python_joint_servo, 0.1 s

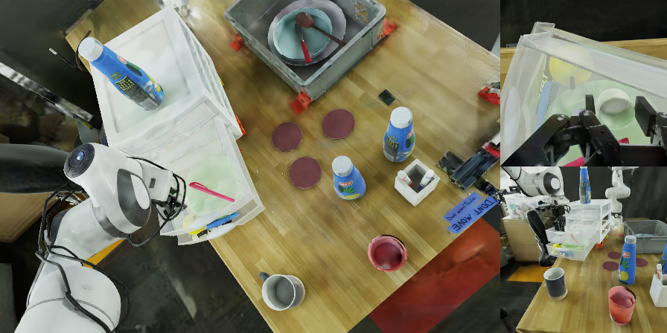R joints 18 35 10 -95 -8 130 80, 612 307 156, -1 1 -100, 76 65 0, 40. Camera 467 -203 979, 26 35 -90, 11 -94 -33
arm.servo_j([0.315, 0.619, 0.175, -1.655, -0.141, 2.268, 1.389])
arm.gripper.move(0.040)

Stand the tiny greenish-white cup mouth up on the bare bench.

arm.servo_j([0.316, 0.620, 0.173, -1.661, -0.154, 2.277, 1.396])
arm.gripper.move(0.000)
